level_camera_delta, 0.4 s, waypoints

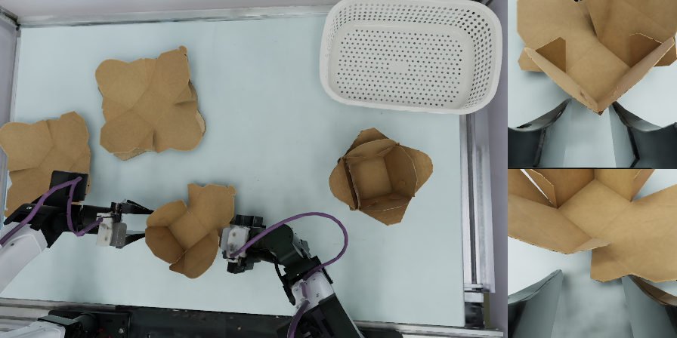R -168 853 -73, -94 32 14, 15 3 99, 66. L -333 807 -37, 90 43 -11, -13 3 -99, 41. Camera 872, -13 99 10, 99 13 0

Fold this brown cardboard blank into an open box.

R461473506503498499499 L503505494497501500499
